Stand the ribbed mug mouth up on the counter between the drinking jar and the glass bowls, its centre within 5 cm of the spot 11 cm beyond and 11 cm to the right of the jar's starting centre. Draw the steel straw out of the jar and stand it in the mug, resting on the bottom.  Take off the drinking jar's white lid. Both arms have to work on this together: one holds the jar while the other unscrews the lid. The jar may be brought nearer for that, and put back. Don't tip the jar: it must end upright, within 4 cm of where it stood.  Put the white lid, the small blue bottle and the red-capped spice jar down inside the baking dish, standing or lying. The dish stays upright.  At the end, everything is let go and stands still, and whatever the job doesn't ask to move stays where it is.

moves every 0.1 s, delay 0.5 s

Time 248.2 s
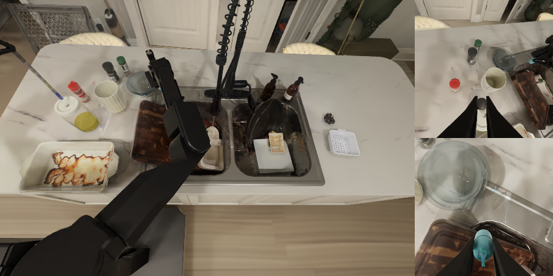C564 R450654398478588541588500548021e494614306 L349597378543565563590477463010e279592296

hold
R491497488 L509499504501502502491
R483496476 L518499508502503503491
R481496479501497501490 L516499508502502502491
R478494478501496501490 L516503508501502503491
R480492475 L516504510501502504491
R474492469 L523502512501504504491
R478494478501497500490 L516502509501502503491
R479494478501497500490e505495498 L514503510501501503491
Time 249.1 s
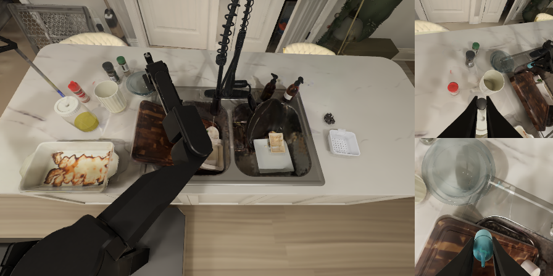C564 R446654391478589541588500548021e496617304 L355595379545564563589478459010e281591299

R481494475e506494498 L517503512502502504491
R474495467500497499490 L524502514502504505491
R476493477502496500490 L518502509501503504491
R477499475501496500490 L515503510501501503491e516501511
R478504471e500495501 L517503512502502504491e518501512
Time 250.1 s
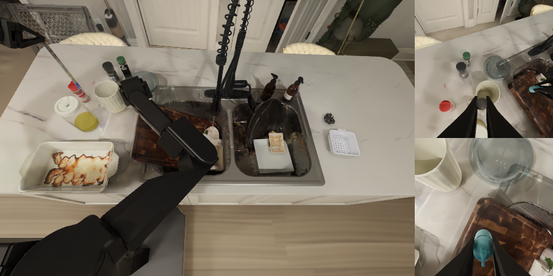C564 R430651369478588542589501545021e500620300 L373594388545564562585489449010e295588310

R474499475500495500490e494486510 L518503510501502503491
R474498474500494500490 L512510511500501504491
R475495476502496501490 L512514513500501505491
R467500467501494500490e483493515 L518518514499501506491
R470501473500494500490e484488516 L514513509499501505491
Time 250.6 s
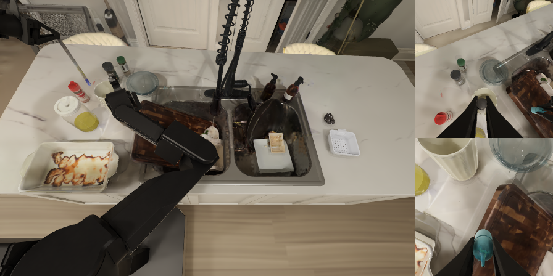C564 R422652356478588542589500546021e499620301 L384594393547564561582494443010e304587315

R472499474500493499490 L507517509498500504491
R473498474501495500490 L501522510498499504491e510509504
R467503467501493500490 L502531511496499505491e513512505
R472503473500493501490e479491516 L506528504495500502491
R475504474499494500490e478488516 L503529505495499503491
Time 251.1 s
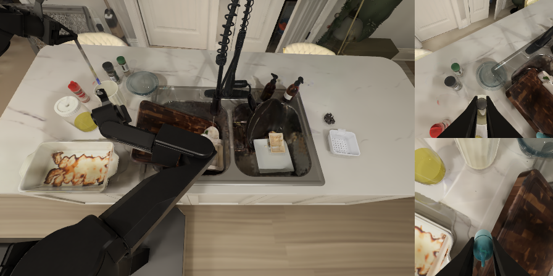C564 R413654343477589540587500549021e496618304 L393599397545568558580498440010e313586319

R477503473501495498490 L500529507496500504491
R467503468502493500490 L502535508495499505491
R474504472500493500490 L501531505496499504491
R477505474499494500490e472493514 L501531505496499504491
R477507473500496500490e466493515 L500532507495499505491
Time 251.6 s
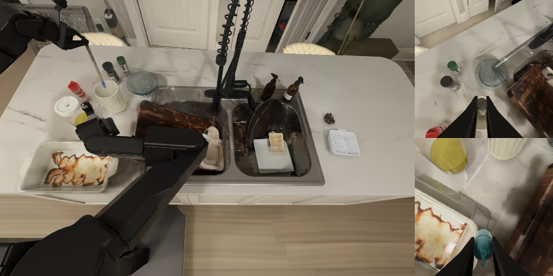C564 R405656331476589540586500551021e487617309 L395607400543572555580499440010e319589321

R471507466500492498490 L502537507494499505491
R476502475501493500490 L501531505496499504491
R482512482501495499490 L499530504496499504491
R484522484502497499490 L499531506496499504491
R481531478500496499490 L501535506495499505491
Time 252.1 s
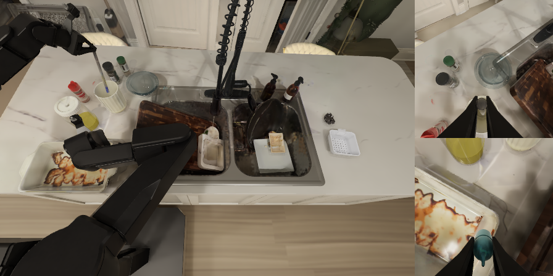C564 R395660319474589538584501554021e476617314 L397618403539577551580499440010e324590322

R487525484498497498490 L500530503496500504491
R493522495 L498525502497499503491e508511501
R494521501 L496521502498499503491
R495525498 L500522500497500502491
R497523497e500522489 L501519500
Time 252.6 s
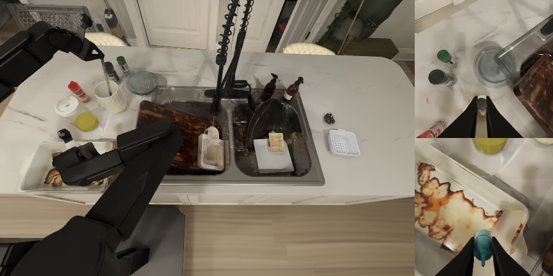C564 R388667310471588538580501559021e467621316 L399628405536581546580499440010e330592323

R498516501e501518491 L499515501
R500516500 L497516500
R501510505 L497517499
R502509506 L498517498
R501511505 L498517499498500502491
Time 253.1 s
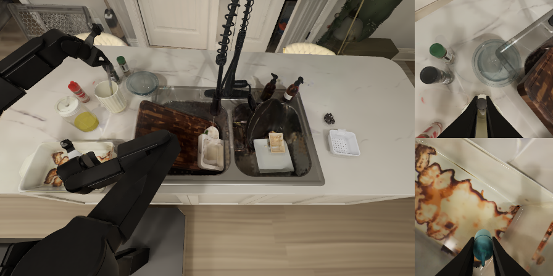C564 R386676307470588537579501561021e464630313 L400634407534583544580499440010e334595324

R502511505e504512492 L498516499498500503491
R502511505e504512491 L498516499
R503509504 L498513498
R502505505 L497512498
R501502506 L498510498
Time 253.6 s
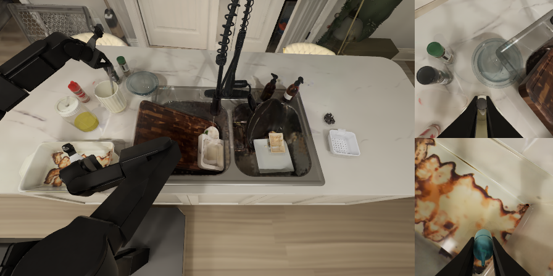C564 R385680306471589536579501561021e465635310 L399637407534583544580499440010e334596324

R501502506 L497510498
R501502505 L498510498
R501501504 L498510498
R500500502 L499507498
L499503500
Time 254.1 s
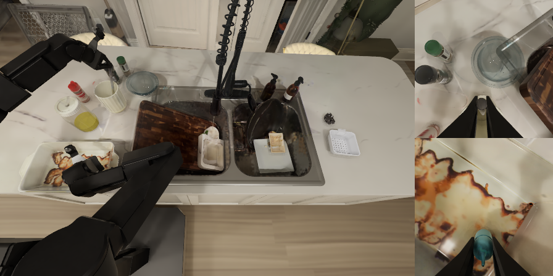C564 R385682306471589536579501561021e466638308 L400639407534584543580499440010e335597324

hold
hold
hold
R500499500500500500525 L499499500500500500527
R499499500500500500525 L500499500500500500527
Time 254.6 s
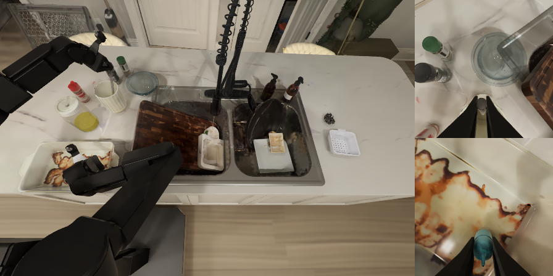C564 R386683307472589537580500560021e466638308 L399641406532584543580500440010e335598324

R499499500500500500519 L500499500500500500522
hold
hold
hold
hold
R500490500 L496484495500500500512
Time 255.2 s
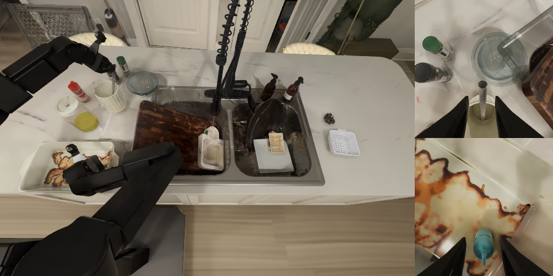C564 R386683308472589537580500560044e466638308 L399641407532585543580500440035e335598324

R500481500 L492469490500500500512
R497467502 L481458480504503496540
R494459499501498502500 L471450475507506492540
R494461501500499502540 L466468473507509491540
R495467505500500502540 L469487475507509491521
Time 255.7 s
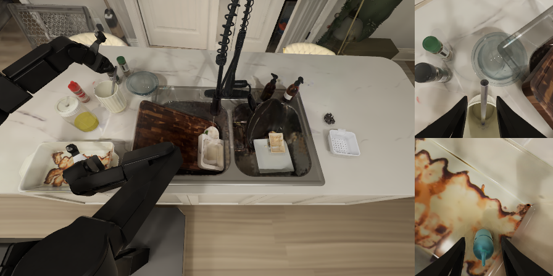C564 R387683308474589536581500559044e466636309 L398641406531585542580500441040e331597323

R498471507499502501540 L474503474506510491509
R497479503499501501523 L483505480503507494500e470520483
R496478505499501501511 L479500483503505494500e471518481
R498478506496503500500e495470510 L479495481507508491500
R499471514499504501500e496462512 L466501477507508491500
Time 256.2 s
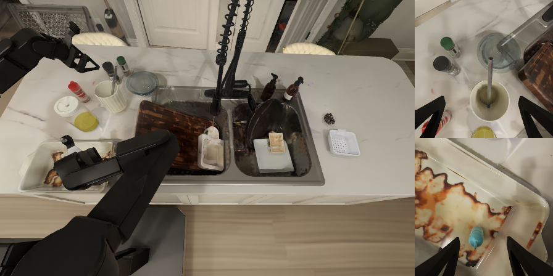C564 R388670311477590537583499555078e464626315 L385627397542578547575499434098e312598318

R496474512503501502500 L472503486503503494500
R497481506499501501500 L477500486503504494500
R498481506497503500500 L481495480506508491500
R499474514498505500500e498468506 L466501478506507492500
R498480513500504500500e497472505 L472504486502503495500
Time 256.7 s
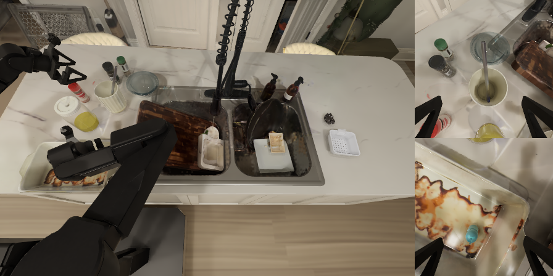C564 R390661317482592535588499548099e463616319 L374631387558568546564497423099e296606308

R494479515502503501500 L476500487503504494500
R493482514499504500500 L478496482506508492500
R493478520499506500500 L461504481505505492500
R494482515501504500500 L469504490502501495500
R489486513500503500500e489479503 L472506491503502495500
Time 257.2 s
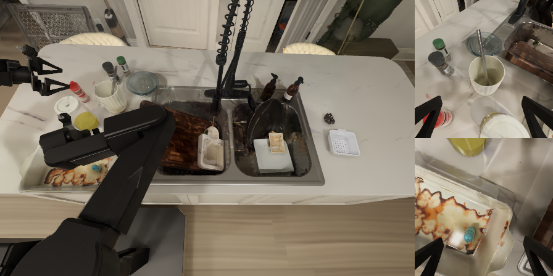C564 R391653322485593532591500542099e463603322 L362633379570557543555497416099e282610296

R485487514499503500500e485478503 L475505486506507491500
R482478523504504501500 L464514485504505493500e489511479
R480484521502504501500 L465523491503503493500e494516483
R476491517502503501500 L475524492504504490500
R476492516502503501500 L481528493502504490500
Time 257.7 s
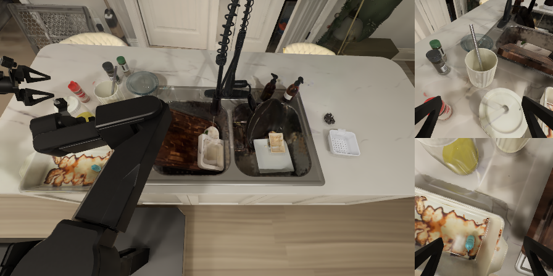C564 R390649327489595529593500535099e460596323 L354633371581544538543498410099e276613288

R477493514502502501500 L491531497501504491500
R477494515503502501500 L499532501502504491500
R475495514503502501500 L502532502501504490500
R481496509 L501521502500501492500
R481497509502501501500 L499520503500499494500
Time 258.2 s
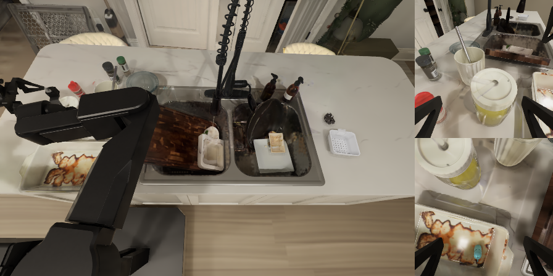C564 R381643337490594534596499529099e453591324 L342645363591530529530501405099e275620283

R480497512503501502500 L498526500502501495500
R475498513503501502500 L502530499500502493500e512502513
R481499508e483498499 L504523499499502495500e509496512
R485505508501501501500e485502499 L500525498
R487506509 L499514503
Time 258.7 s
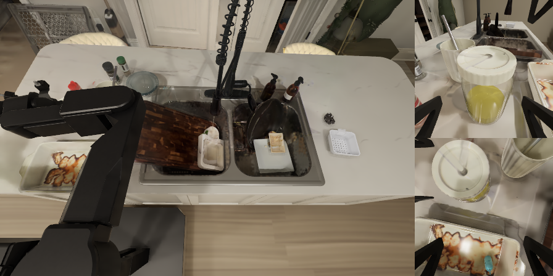C564 R373643343491592537597499526099e444591324 L343660362596520522522502402099e282630286

R486505510501501500500 L501514501
R488507507 L501513500
R490506503500500501500 L500509501
R493507503 L500504501
R494507502
